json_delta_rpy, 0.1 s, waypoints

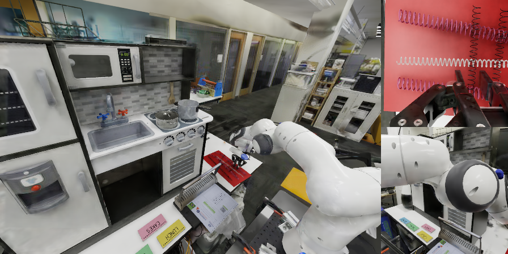R 545 -413 29, 0 21 -98, 100 -1 0, 27. Camera 79 524 907, 66 -58 -48, -63 -77 6

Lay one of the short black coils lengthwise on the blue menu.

{"arm": {"position": {"x": 0.5, "y": 0.0, "z": -5.1}, "rotation": {"roll": 0.0, "pitch": 0.0, "yaw": -1.7}, "grip": 0.31}}
